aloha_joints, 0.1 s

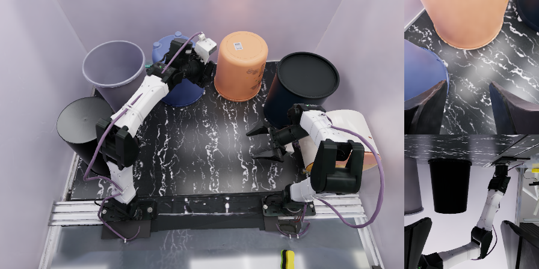R joints -4 85 53 -74 -49 71, 199 -173 156, -11 76 -64, -99 -13 1, 86. L joints -30 113 112 -33 14 11, 453 2 267, 59 -63 -51, -74 -67 -3, 52. Camera -160 20 937, 47 0 -88, -2 -100 -1
[-0.530, 1.966, 1.958, -0.576, 0.247, 0.192, 0.59, -0.078, 1.486, 0.932, -1.298, -0.856, 1.237, 0.98]

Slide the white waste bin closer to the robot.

[-0.457, 1.891, 1.980, -0.716, 0.309, 0.253, 0.58, -0.078, 1.486, 0.932, -1.298, -0.856, 1.237, 0.98]
